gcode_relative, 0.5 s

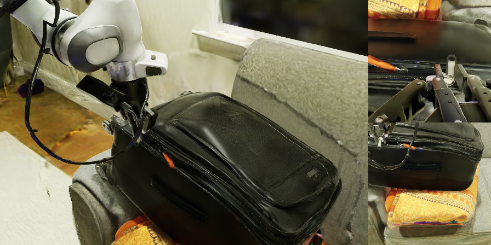R 625 151 415, 17 2 -99, -2 100 2, 23. Camera 112 -534 907, 61 63 -48, 72 -69 0

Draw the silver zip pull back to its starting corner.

G91 G1 X0.0 Y8.0 Z-1.0 A-1.0 B0.1 C-0.1 S0.0
